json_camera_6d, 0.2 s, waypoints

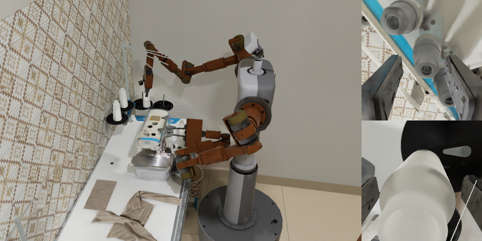R -214 -173 2176, -15 86 49, -15 -50 85, 53. L -34 62 1922, -99 -8 12, -7 100 2, 27. Camera 1330, 0 -83 -56
{"right": {"position": [-0.214, -0.173, 2.176], "rotation": [-0.978, -0.050, -0.205, -0.152, -0.504, 0.850], "gripper": 0.053}, "left": {"position": [-0.034, 0.062, 1.922], "rotation": [0.122, -0.009, 0.992, -0.074, 0.997, 0.018], "gripper": 0.027}}

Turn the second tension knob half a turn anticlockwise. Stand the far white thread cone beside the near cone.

{"right": {"position": [-0.214, -0.172, 2.176], "rotation": [-0.976, -0.047, -0.213, -0.162, -0.499, 0.851], "gripper": 0.046}, "left": {"position": [-0.033, 0.062, 1.922], "rotation": [0.120, -0.010, 0.993, -0.072, 0.997, 0.019], "gripper": 0.020}}
